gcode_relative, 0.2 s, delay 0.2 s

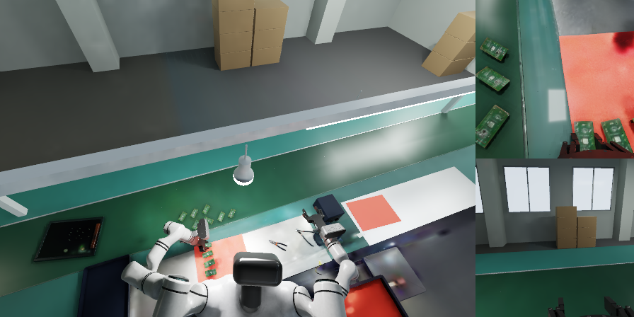R 419 -334 226, 93 24 -28, 25 -97 0, 64. L 286 208 23, 8 -36 -93, -98 -21 0, 27. Camera -78 63 1262, 62 -1 -78, 3 -100 3

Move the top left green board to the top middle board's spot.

T2 G91 G1 X0.4 Y-0.7 Z16.7 A0.0 B0.0 C0.0 S0.0
